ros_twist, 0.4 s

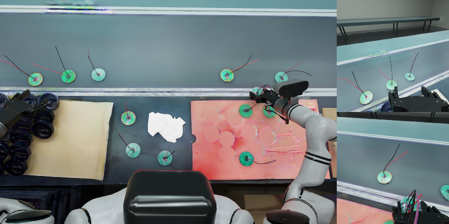R 407 -393 62, 57 15 -81, 26 -97 0, 55. L 333 421 193, 76 -31 -57, -37 -93 1, 64. Camera 149 0 863, 21 -3 -98, 1 -100 3

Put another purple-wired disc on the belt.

right_twist: {linear: {x: 0.108, y: -0.013, z: -0.035}, angular: {x: 0.00, y: 0.00, z: 0.00}}
right_gripper: {position: 0.032}
left_twist: {linear: {x: 0.000, y: 0.000, z: 0.000}, angular: {x: 0.00, y: 0.00, z: 0.00}}
left_gripper: {position: 0.064}
